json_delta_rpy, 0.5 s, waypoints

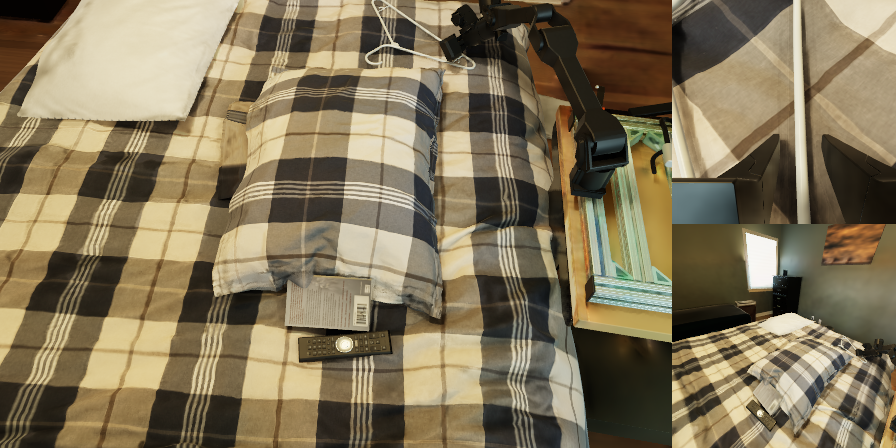R 302 -586 66, 55 -41 -73, -61 -79 -2, 28. Camera 381 857 1084, 11 -59 -80, -98 -18 0

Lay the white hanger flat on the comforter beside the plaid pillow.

{"arm": {"position": {"x": -2.9, "y": 3.2, "z": 14.2}, "rotation": {"roll": -0.1, "pitch": -0.1, "yaw": 0.1}, "grip": 0.35}}
